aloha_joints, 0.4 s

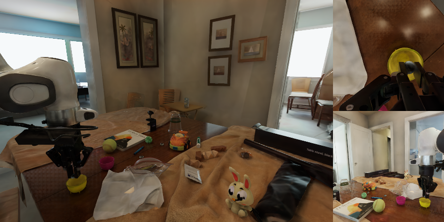R joints 6 -16 8 -175 4 159 -38, 287 68 64, 0 0 -100, -76 65 0, 19. Camera 213 -468 385, 63 73 -25, 76 -65 0
[0.110, -0.273, 0.148, -3.056, 0.071, 2.780, -0.658, 0.21]

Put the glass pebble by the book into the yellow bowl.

[0.112, -0.256, 0.149, -3.041, 0.070, 2.781, -0.647, 0.00]
